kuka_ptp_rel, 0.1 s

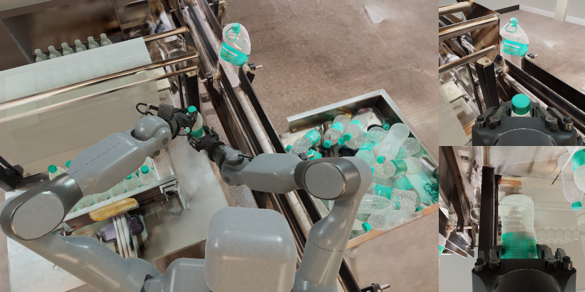R joints 78 84 -112 109 -29 -19 -20, 587 138 260, 75 51 -41, -56 83 0, 58. L joints 78 56 -58 -108 -148 20 -18, 591 141 369, 78 -26 -57, -31 -95 0, 30. Camera -127 5 1296, 53 3 -85, 6 -100 0

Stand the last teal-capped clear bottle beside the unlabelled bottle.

R: GRIP(24.2)
L: GRIP(0.0)
